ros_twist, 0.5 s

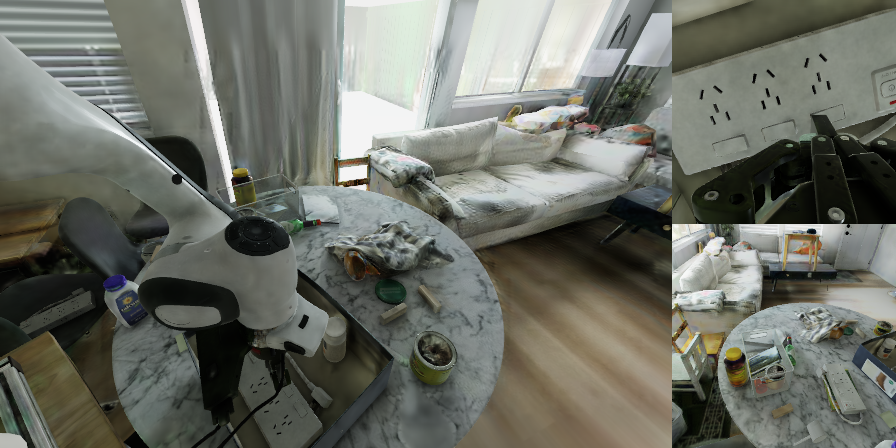R 380 -270 66, -1 8 -100, 49 87 7, 0. Camera 231 -508 597, 67 46 -58, 58 -82 1

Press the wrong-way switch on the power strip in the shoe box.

twist: {linear: {x: 0.000, y: 0.001, z: -0.020}, angular: {x: 0.00, y: 0.00, z: 0.00}}
gripper: {position: 0.000}
